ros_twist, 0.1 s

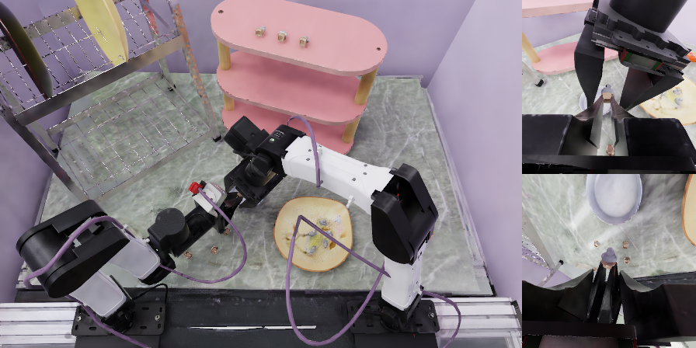R 252 46 132, 20 24 -95, -65 -69 -32, 42. L 252 49 124, 71 -70 -2, -70 -71 0, 13. Camera -174 7 947, 51 -2 -86, -1 -100 1

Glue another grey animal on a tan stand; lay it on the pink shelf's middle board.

right_twist: {linear: {x: -0.009, y: 0.007, z: -0.001}, angular: {x: 0.00, y: 0.01, z: 0.03}}
right_gripper: {position: 0.043}
left_twist: {linear: {x: 0.000, y: 0.000, z: 0.000}, angular: {x: 0.00, y: 0.00, z: 0.00}}
left_gripper: {position: 0.007}
